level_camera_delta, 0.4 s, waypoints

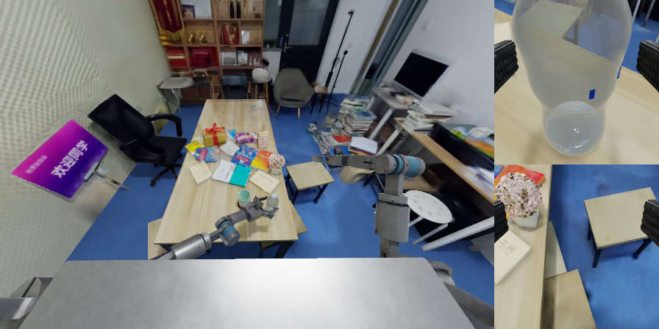R 389 563 582, -2 66 75, 100 1 2, 92. L 149 817 466, 71 46 53, 60 0 -80, 85. Base. Camera 947, 0 72 69, 100 0 0

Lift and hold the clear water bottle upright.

R500500500500500500500 L504502502501501500466 B500500500
